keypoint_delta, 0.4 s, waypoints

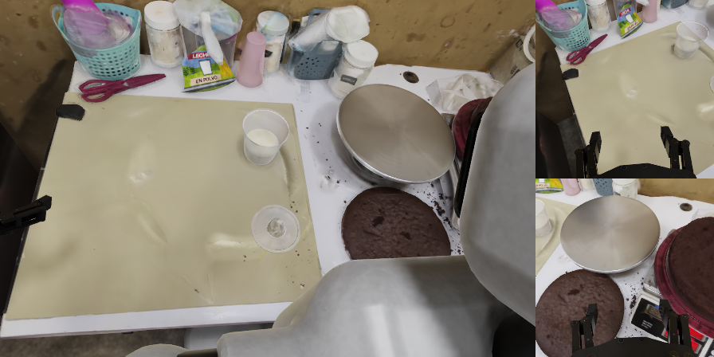R 608 437 310, -40 57 72, 88 1 48, 72. L -253 448 216, 24 58 78, 96 0 -29, 72. Camera 725, 15 84 52, 98 -18 0

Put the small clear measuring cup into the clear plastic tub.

R492511509493493497491499500
